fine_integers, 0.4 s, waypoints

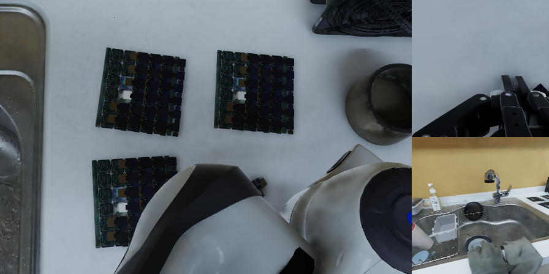R 481 -380 15, 0 0 -100, -2 100 0, 8. Camera 453 -208 699, 23 -13 -97, -3 -99 12
48077,-38040,1508,-358,31392,-31,784

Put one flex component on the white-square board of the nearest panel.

48019,-37263,4200,1789,31410,49,0
